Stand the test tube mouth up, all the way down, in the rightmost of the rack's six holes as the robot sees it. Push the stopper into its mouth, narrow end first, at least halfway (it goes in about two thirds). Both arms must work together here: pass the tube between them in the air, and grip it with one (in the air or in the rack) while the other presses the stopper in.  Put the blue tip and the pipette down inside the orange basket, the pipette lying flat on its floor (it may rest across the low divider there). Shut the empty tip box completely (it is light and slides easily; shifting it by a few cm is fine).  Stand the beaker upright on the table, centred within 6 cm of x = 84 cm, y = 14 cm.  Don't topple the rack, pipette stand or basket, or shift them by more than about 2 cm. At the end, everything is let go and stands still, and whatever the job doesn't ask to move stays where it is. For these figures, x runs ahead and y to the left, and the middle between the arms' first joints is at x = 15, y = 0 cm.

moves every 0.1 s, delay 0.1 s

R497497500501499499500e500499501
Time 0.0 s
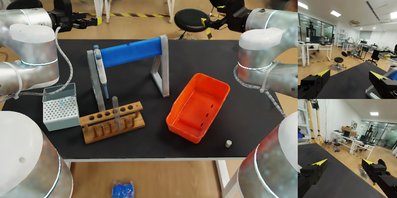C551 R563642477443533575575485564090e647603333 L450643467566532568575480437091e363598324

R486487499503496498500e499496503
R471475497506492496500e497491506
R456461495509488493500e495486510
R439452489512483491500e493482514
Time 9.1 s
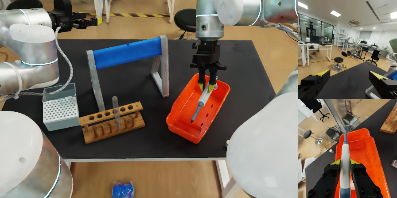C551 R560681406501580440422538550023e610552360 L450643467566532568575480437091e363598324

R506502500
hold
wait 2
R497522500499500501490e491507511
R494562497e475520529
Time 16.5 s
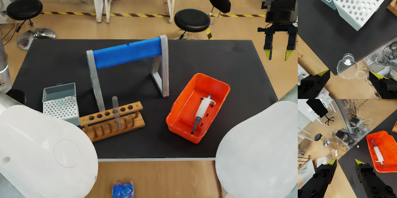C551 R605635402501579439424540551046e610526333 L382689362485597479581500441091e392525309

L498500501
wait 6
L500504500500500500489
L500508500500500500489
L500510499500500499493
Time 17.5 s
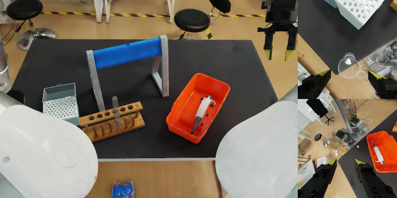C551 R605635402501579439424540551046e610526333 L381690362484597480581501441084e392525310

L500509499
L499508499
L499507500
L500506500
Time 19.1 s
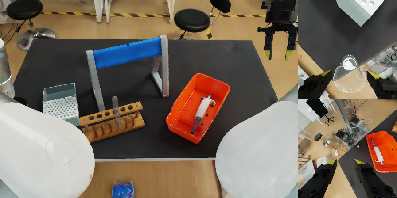C551 R605635402501579439424540551046e610526333 L381699362485597480581500441080e387532315

L500503500
L500501500
L500500500500500500460
L501500500500500500460
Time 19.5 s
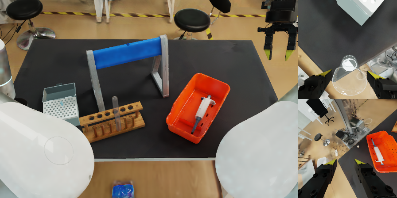C551 R605635402501579439424540551046e610526333 L381700361485597480581500441073e387532316

L501500500499500500460
L501500500499500500460
L501500500500501500460
L501500500500501500460
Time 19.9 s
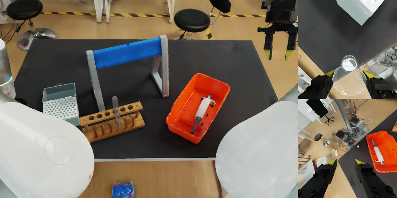C551 R605635402501579439424540551046e610526333 L381700361485597479581500441061e387532316

hold
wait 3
L500492499
L500485499
L503474502
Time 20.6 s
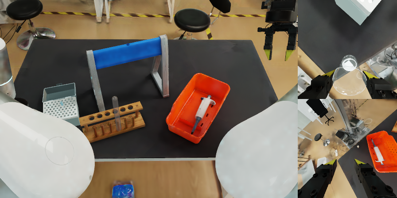C551 R605635402501579439424540551046e610526333 L381698361484596479580500440061e388531315

L507467503501502500490
L522464507501509500490
L536464509501515500490
L546465511501518499490
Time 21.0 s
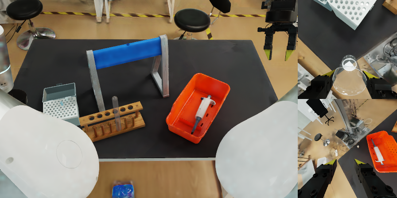C551 R605635401501579439424540551046e610526333 L385686362482596480575500434061e396522309

L548466510501519499490
L548465510501519499490
L548465510501519500490e510489466
L531478508502511500490e499497474
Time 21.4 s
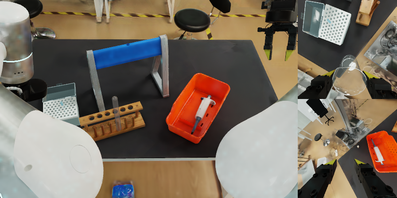C551 R605635401501579439424540551046e610526333 L402673364478596484555499417061e405514302

L514489509503504499490
L501497503
hold
hold
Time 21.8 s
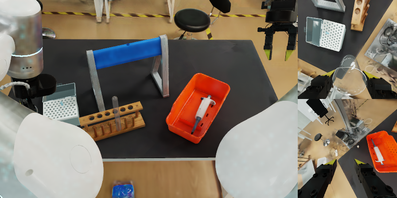C551 R605635401501579439424540551046e610526333 L407669366477596487550500413061e405513297

hold
L506500506500505499490e498502503
L522501519499517499490e495505514
L543501535498532499490e493509529
L567500550498545498490e492513543
L587497557499553498490e493517551
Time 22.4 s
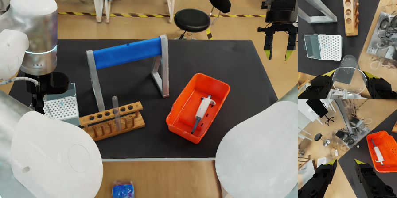C551 R605635401501579439424540551046e610526333 L418669375475597492520497402061e403516304

L600493556501556498490e495520554
L607488550502554498490e497521552
L601484541503548498490e500520547
L586483530504538498490e502517537
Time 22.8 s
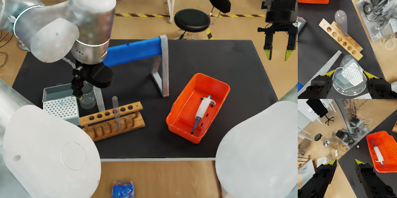C551 R605635401501579439424540551046e610526333 L454666394477597510447496415061e401522322

L556487518504523499490e502511523
L526494508502509499490e501505511
L507498503
hold
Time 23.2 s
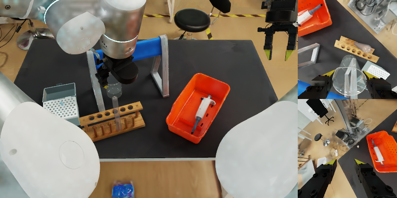C551 R605635401501579439424540551046e610526333 L473663400483597519425500433061e402527331

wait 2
L500505504
L500510507500501500490
L500513509
L500514509500502500490
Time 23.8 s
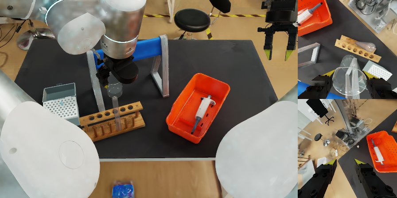C551 R605635401501579439424540551046e610526333 L473665402483597520425500434061e402528333

L500514510
L500514509500501500490
L500513508500501500490
L500513508500502500490
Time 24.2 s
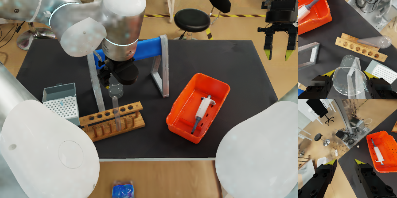C551 R605635401501579439424540551046e610526333 L473669406484597520424501436061e403530338

L500514508
L500515508
L500515507499501500490
L500514507
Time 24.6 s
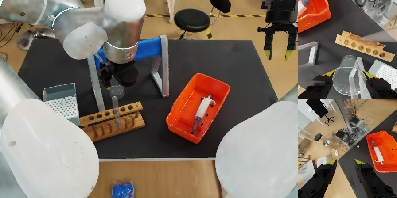C551 R605635401501579439424540551046e610526333 L473674409484597520422501437061e404533343

L499514508500501501490
L500513507
L500514504
L499515502
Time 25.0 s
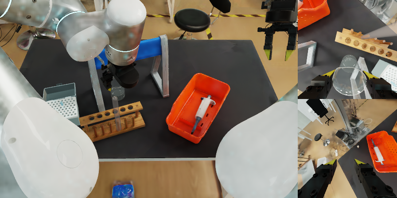C551 R605635401501579439424540551046e610526333 L474679411484597520421500438061e406536347

L498516501
L499517501
L499517501
L499516501
